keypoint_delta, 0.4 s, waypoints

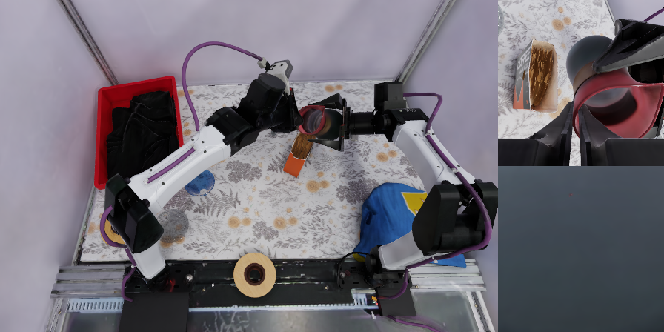R 153 604 451, -92 33 22, -4 48 -88, 86. L 114 595 460, 63 47 62, 77 -50 -40, 6. Camera 892, -2 88 48, 100 2 0

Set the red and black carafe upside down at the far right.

R500493499503495508502507505 L499499501499502500508496496
